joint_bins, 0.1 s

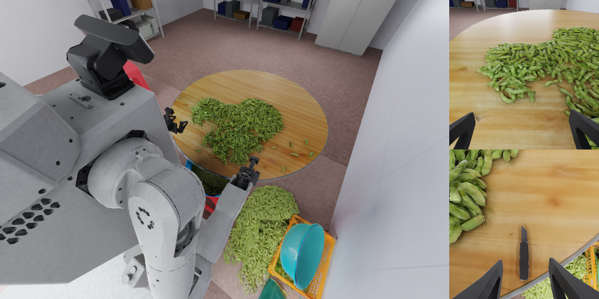R joints 27 -10 -1 121 -8 -50 0, 427 -250 53, 70 4 -71, 7 -100 1, 45. L joints -30 4 4 -127 5 25 -1, 455 256 162, 95 2 -31, 2 -100 0, 89. Camera -49 -379 906, 50 32 -80, 54 -84 0

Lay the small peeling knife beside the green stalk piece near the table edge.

127 128 128 127 128 128 128 79 128 128 128 128 128 128 128 252
